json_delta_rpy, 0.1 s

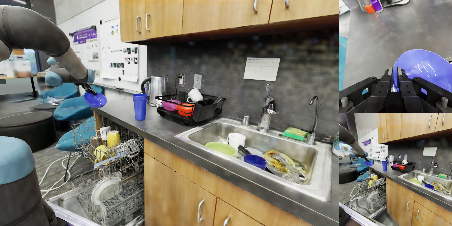R 715 448 826, 66 -23 -71, -59 -75 -30, 7. Camera -139 -396 1021, 90 32 -28, 35 -94 4

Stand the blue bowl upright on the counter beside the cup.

{"arm": {"position": {"x": 8.2, "y": -9.4, "z": -6.3}, "rotation": {"roll": -2.2, "pitch": 0.0, "yaw": 2.4}, "grip": 0.00}}
